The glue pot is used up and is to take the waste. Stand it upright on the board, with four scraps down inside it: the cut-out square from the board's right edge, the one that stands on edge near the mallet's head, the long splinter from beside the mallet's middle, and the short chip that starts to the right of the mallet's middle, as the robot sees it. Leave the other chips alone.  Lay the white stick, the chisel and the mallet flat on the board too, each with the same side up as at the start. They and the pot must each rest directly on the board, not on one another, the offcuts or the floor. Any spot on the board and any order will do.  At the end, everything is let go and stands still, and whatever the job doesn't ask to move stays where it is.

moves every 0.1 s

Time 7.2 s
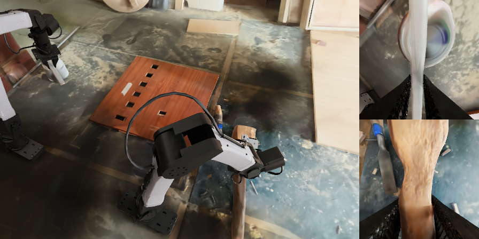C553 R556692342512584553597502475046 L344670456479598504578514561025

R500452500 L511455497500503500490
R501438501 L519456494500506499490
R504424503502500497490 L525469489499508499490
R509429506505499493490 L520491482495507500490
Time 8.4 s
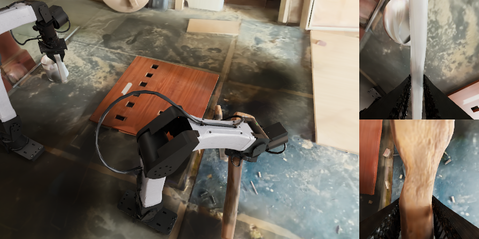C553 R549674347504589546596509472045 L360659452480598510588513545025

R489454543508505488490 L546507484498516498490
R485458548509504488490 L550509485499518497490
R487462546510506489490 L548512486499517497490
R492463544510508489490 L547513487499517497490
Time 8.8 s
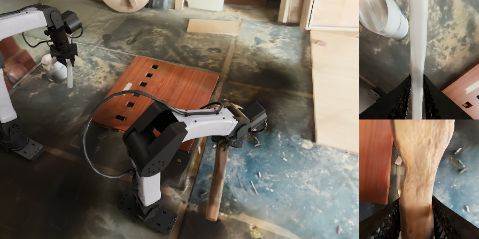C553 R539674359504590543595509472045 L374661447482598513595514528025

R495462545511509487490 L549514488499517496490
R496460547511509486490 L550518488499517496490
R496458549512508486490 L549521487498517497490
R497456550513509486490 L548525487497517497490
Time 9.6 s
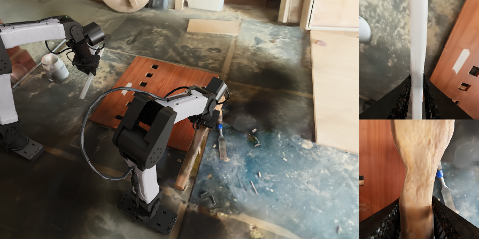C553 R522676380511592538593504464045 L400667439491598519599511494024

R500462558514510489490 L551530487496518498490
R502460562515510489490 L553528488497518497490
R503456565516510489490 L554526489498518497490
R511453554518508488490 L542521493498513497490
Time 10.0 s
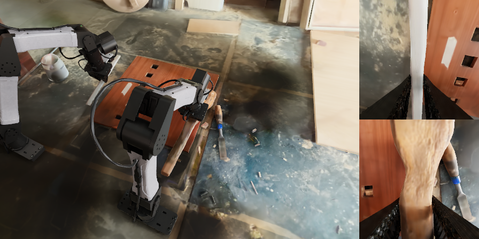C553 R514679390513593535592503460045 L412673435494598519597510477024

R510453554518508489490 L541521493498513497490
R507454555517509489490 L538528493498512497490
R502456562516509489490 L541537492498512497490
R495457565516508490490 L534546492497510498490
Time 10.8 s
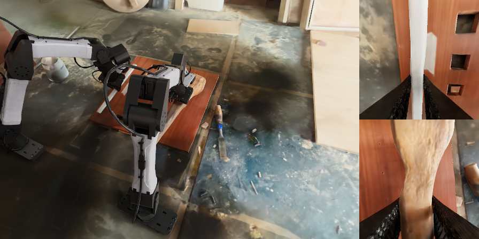C553 R502680414520591536589499454045 L424684434499598521593509464024

R494457556514510492490 L508519495496502499490
R492458555513510492490 L507520493496502500490
R492457555513510493490 L506520493496502501490
R491458555513510493490 L504518493496501501490
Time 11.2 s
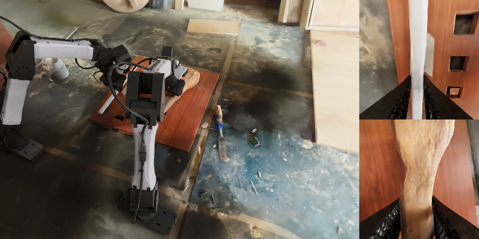C553 R494682427522591535586498450045 L425687434500598520593507463024

R491459553513510493490 L503514494497501501490
R491460550513510493490 L502506496
R494468543512510493490 L502500498
R498474536511509493490 L502499499
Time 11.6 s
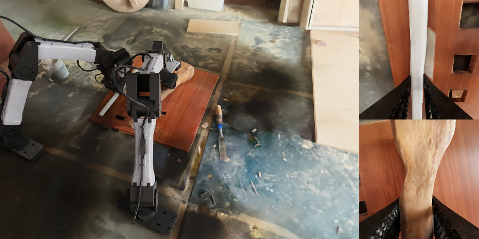C553 R488684439525590536584498446045 L425689433499598518592508463024

R504475527511508493490
R509479519510506494490
R511482514509505494490
R512486513508504494490 L498499501
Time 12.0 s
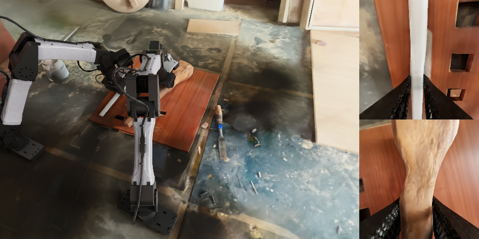C553 R486685443527589537582499443045 L426689432500598518592507462024

R511489513508504494490 L498499501
R511492512508504494490 L498499501
R510494510507503495490 L498499501
R510496510507503495490
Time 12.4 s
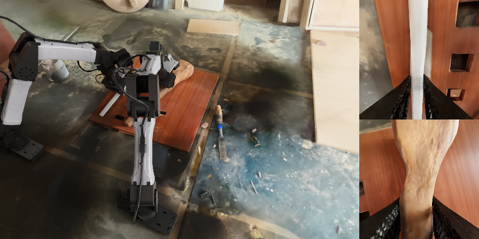C553 R486686444528588539582499443045 L426689432500598518592507462024

R510499509506503495490
R509502508505503495490
R509502507504503496490
R509502506503503496490
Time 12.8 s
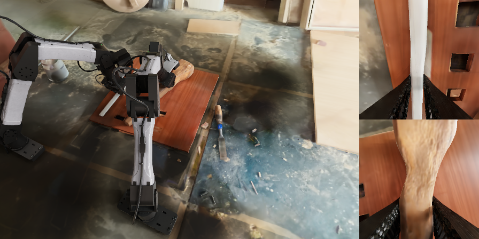C553 R486686445529586541582500442045 L426689432500598518592507462024

R508501505503503497490
R508501505503503497490
R508502505503503497490
R509502505503503496490
R508502504503502497490
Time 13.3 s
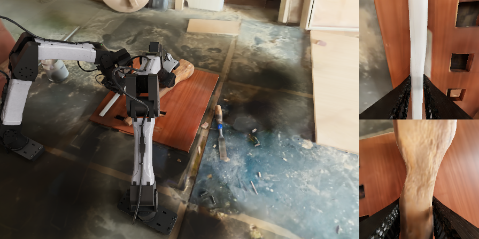C553 R487686445530586542581500442045 L426689432500598518592507462024

R507501503502502497490
R506501502
R504501500
R504502500
R503501500
R503501500
R503501500
R503501500
R502501500
R502501500
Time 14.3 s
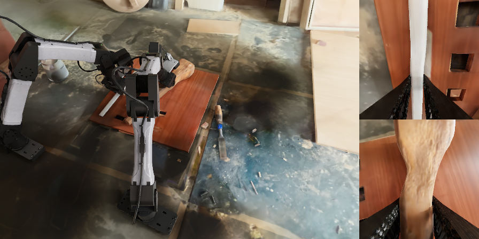C553 R487686446532585543581500441045 L426689432500598518592507462024

R502501500
R502501500
R501501499
hold
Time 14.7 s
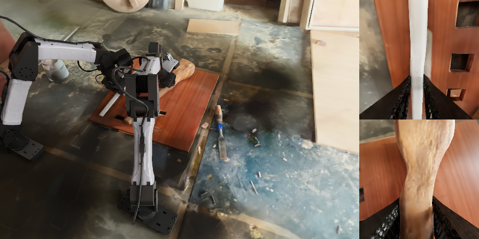C553 R487686446532584543581499441045 L426689432500598518592507462024

hold
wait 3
R501501499499500500528 L500500500500500500517
R501501499499500500528 L500500500500500500517
R500501499499500500524 L500500500500500500515
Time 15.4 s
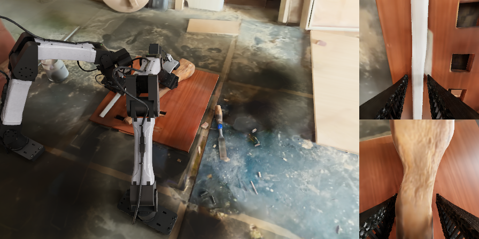C553 R488688446535584542580497440071 L426689432500598518592507462040

R497496499
R496491500501499503500
R496491500501499503500
R493468495501499503500 L497478501
R489445490 L493455503500499499500
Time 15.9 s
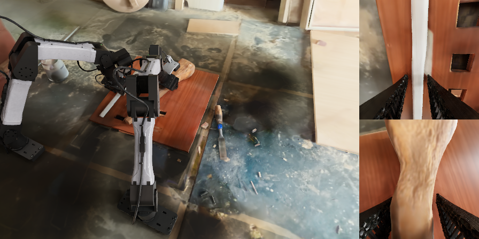C553 R488689445535585540580495440071 L425689432499598518592508462040

R489431487501498502500 L486452507501497498500
R490418487503498502500 L481452513503495496500
R492428491505498502500 L483465511502496497500
R492432489504498502500 L479477510501496499500
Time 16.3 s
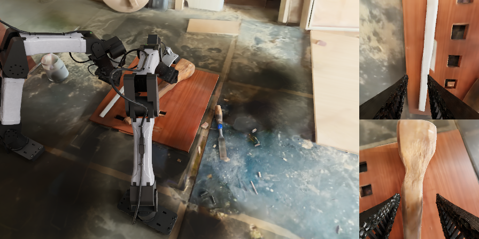C553 R488675442535585540580495440071 L421677436502598521594505466040

R492451490503497502500 L484490504
R502461482501494503500 L474489507501496500500
R513466474500491503500 L466484513502494498500
R522469468499488503500 L460479519504492497500
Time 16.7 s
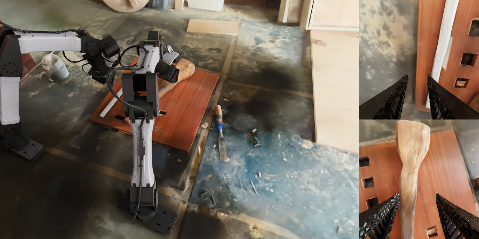C553 R490670436531588536582494443071 L412677436498598518595508471040

R531469472501487503500 L461475526506491495500
R530472477502486503500 L465477525507492494500
R526476479502484503500 L466480524508492495500
R522479478502482502500 L466481525508493495500
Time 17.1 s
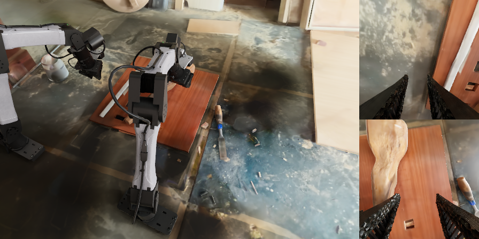C553 R503669425526590534586494449071 L398673442498598521598506482040

R521480478502482502500 L467480527508493495500
R522479478503482502500 L466479528508493495500
R522479479503482502500 L465479527508493495500
R522482478503481502480 L465480526508493495500
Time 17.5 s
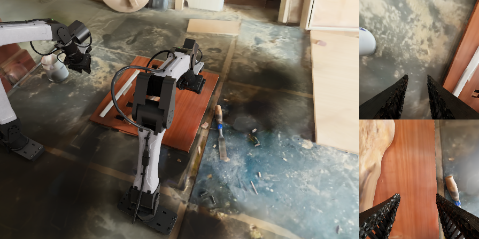C553 R514669415520593532591495459067 L385669448498597525600504492040

R522485477502481502480 L465480525508493495500
R521486477502481502489 L466480525508493495500
R520487477502481502500 L466481525508493495500
R519488475502481502500 L466481525508494494500
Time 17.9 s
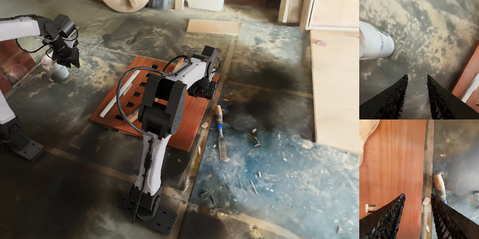C553 R525671406514594531595496469052 L372666454497596529600503503040

R518489474501481503500 L467481525508494494500
R518490473501481503500 L467482526508494494500
R517491472500481503500 L467483526508494494500
R516494471499481503500 L467484527509494494500
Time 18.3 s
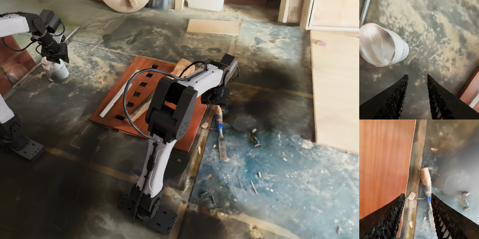C553 R536673397509595530598497480052 L358664460496595531599500513040

R512500474499482504500 L469484527509495494500
R508504480499483504500 L474484526509496494500
R504507486499485504500 L480484524509497495500
R497513494499487505500 L489485521509499496500
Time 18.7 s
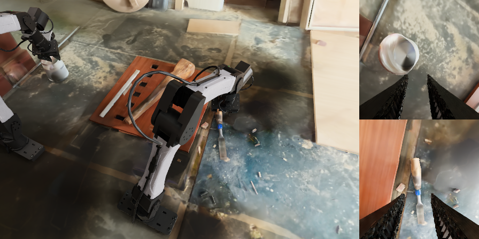C553 R543673390506595529599496490052 L348664464495594533598498520040

R493517499499490505500 L496485519508500496500
R492518502500492505500 L499486518508501496500
R492515502501493505500 L500486517507501497500
R493514503501494505500 L499486517507501497500
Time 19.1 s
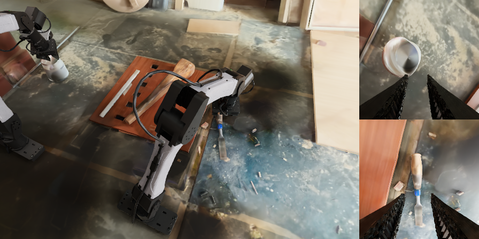C553 R543677389504596528600498495052 L346663465496594534598497521040

R495514504502495504500 L499486516507500497500
R495514504502496504500 L499486517507500497500
R494511504502496504500 L500486517507500497500
R494509505502496504500 L501486517507501497500
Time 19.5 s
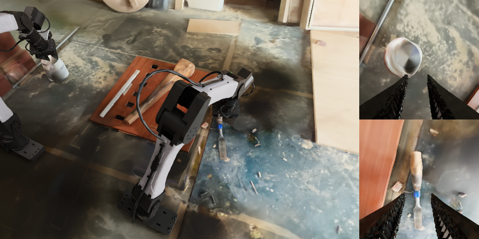C553 R543680389503596527600498496052 L346663465496594534598497522040

R494509505502496504500 L502486516507501497500
R494508505502497504500 L502486516507501497500
R493506504502497504500 L502486516507501497500
R493505504502497504500 L502486516507501497500
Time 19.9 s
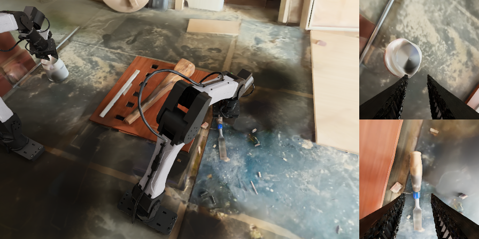C553 R543681389503596527600498496052 L346663466497593535598495521040

R493505504502497504500 L501487515507501498500
R493505504502497504500 L502491511505501498500
R492505504502497504500 L501496505
R493504503502497503500 L501498502
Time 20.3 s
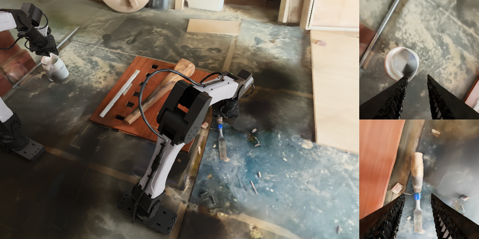C553 R543682390501596528600500497052 L346660469499592540598493520040

R495503502501498502500
R497501501
hold
hold
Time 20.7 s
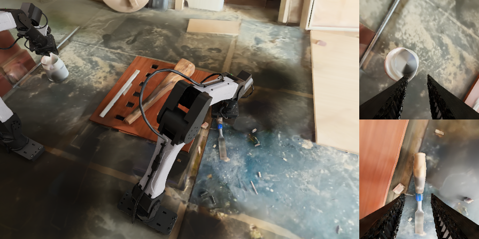C553 R542682390499596529600501499052 L346660469499591540598492520040

hold
hold
R501513503 L499513506
R502524505 L499523511
R502531507 L499531514
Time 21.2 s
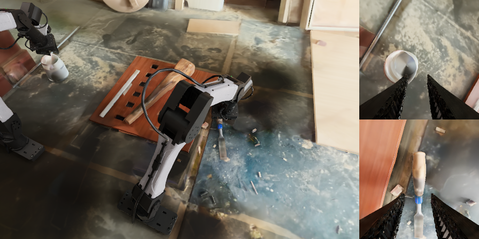C553 R542686390499596529600502499052 L346660471499590543598491520040

R502530507 L498538512
R503519507501500499500 L499535506496500501500
R504508507 L499533503496500501500
R503503506 L499530501496500501500
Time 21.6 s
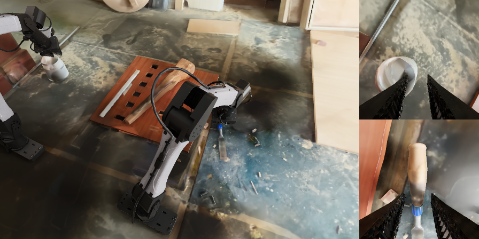C553 R543693391498596528600502499052 L346665476499590544598491520040

R501502505 L498530499496500501500
R500503504 L497531497495500501500
R499504503 L497530497495500501500
R498504502 L497530497495499501500
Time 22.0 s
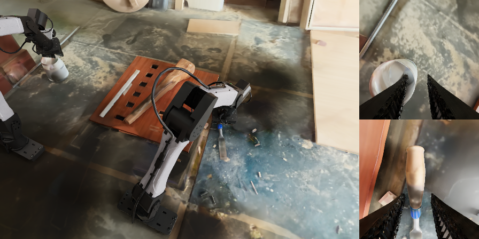C553 R543694392499596529600501499052 L346668477499590544598491520040

R498504502 L498530497495500501500
R498503502 L498529495495500501500
R498502502 L498526494495500501500
R498502502 L498524493495499501500
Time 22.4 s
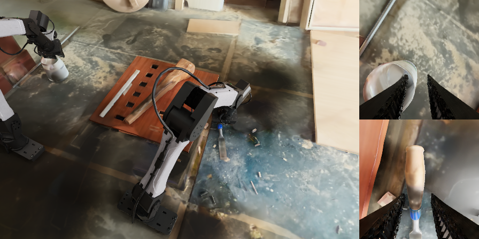C553 R544694392499596529600501499052 L346670478499590544598491520040

R498502502 L498522493495499501500
R498501502 L497522492494499501500
R498501502 L497523491494499501500
R498499502 L497523491494499501500
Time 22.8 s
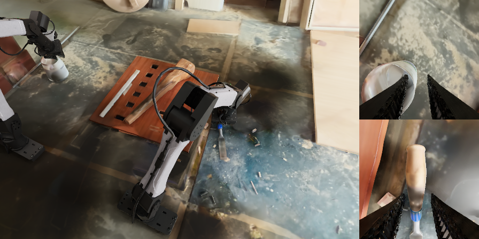C553 R543695392499596529600501499052 L346672478499590544598491520040

R499499501 L498519492495500501500
L498511495497500500500
L499503499
hold
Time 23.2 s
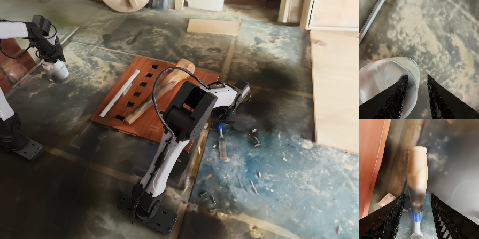C553 R543695392499596529600501500052 L345676476499592540598493521040

hold
hold
hold
R501500500500500500460 L501500499500500500460
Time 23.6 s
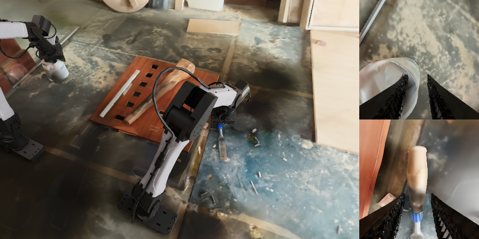C553 R543695392499596529600501499043 L345676476499592540598492521029

R501500500500500500460 L501500499500500500460
R501500500500500500467 L501499500500500500483
R501500499500500500474 L501500499500500500493
R501500499500500500474 L501499499500500500493
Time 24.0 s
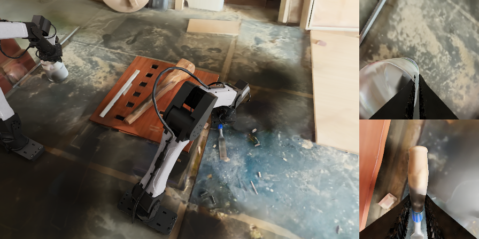C553 R543695392499596529600502499027 L345676476498591540598493521008

R501500500500500500474 L501500499500500500493
R501476500 L505476497500502500493
R501452500 L508453494500503500493
R496438510500503500490 L521439484500509500493
R490430519501505499490 L533428477502514500493
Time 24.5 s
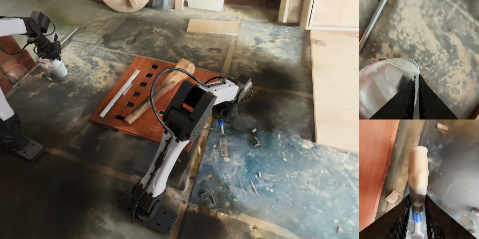C553 R543687394498596529600502498027 L347671474499593537598494518008

R488446515501505499490 L530439479503513500493
R479464518499507499490 L531447476503514499493
R476478520498510500490 L528456476503513499493
R477479528499512498490 L530459472503514500493
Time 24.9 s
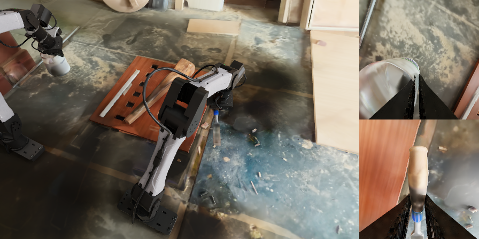C553 R536680402499596528600503493027 L356662468505593536600493505008

R478481536501513498490 L535461470504515500493
R479487537500515498490 L539463468505516499493
R480493534499516499490 L538470466504516499493
R481494532498517498490 L536478465502515500493
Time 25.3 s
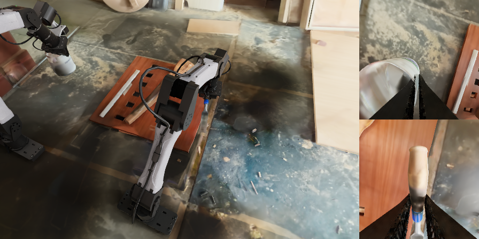C553 R528679415502596529598503483027 L369656460511592537599493489008

R481493532498517498490 L535482464502515500493
R481492533499516498490 L535482465502514499493
R485498527499514498490 L535481466503514499493
R488505519499513498490 L535479468504514499493
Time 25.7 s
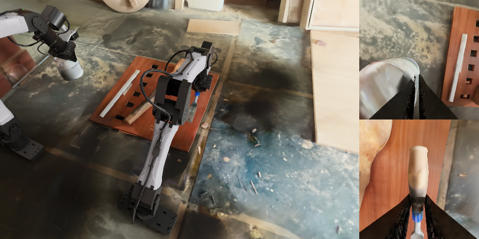C553 R520680427505596529596503472027 L381656451516593533596493474008

R496513507498510498490 L535480467504515499493
R502516501498507497490 L534481467503515499493
R506516500499505497490 L533482467503515498493
R507514500500503496490 L533482467503515498493
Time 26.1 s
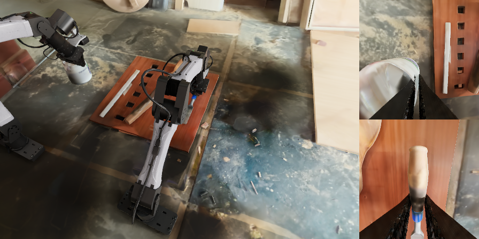C553 R518687427506597525594503466027 L393656442521593530591493459008

R507510503502502496490 L533482466503515498493
R507507504502502496490 L534480467504515498493
R506504502501502496490 L533480467503515498493
R505504500500502497490 L533480468503515497493
